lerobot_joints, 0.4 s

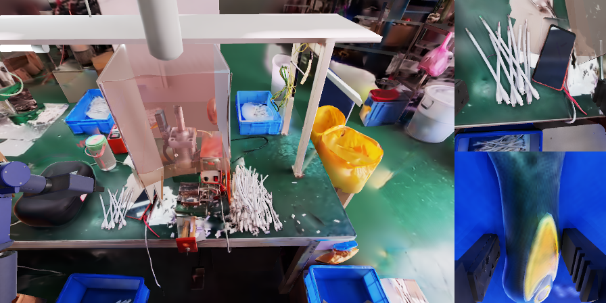R joints -89 76 100 -39 12 34 -67, 252 -549 -371, 4 -16 -99, 75 -65 13, 36. L joints 49 90 -94 -96 -12 102 -6, 547 457 202, 50 -21 -84, 0 -97 25, 82. Base. Camera 87 0 793, 74 -2 -67, -2 -100 0
{"right_j1.pos": -89.1, "right_j2.pos": 75.5, "right_j3.pos": 100.5, "right_j4.pos": -39.0, "right_j5.pos": 12.1, "right_j6.pos": 33.6, "right_j7.pos": -67.5, "right_grip.pos": 44, "left_j1.pos": 48.6, "left_j2.pos": 89.9, "left_j3.pos": -93.8, "left_j4.pos": -96.5, "left_j5.pos": -12.3, "left_j6.pos": 101.9, "left_j7.pos": -6.1, "left_grip.pos": 100, "forward.pos": 0.0, "left.pos": 0.0, "turn_left.pos": 0.0}

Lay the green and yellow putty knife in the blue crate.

{"right_j1.pos": -88.4, "right_j2.pos": 75.8, "right_j3.pos": 100.8, "right_j4.pos": -37.3, "right_j5.pos": 11.7, "right_j6.pos": 32.4, "right_j7.pos": -68.1, "right_grip.pos": 0, "left_j1.pos": 48.6, "left_j2.pos": 89.9, "left_j3.pos": -93.8, "left_j4.pos": -96.5, "left_j5.pos": -12.3, "left_j6.pos": 101.9, "left_j7.pos": -6.1, "left_grip.pos": 100, "forward.pos": 0.0, "left.pos": 0.0, "turn_left.pos": 0.0}
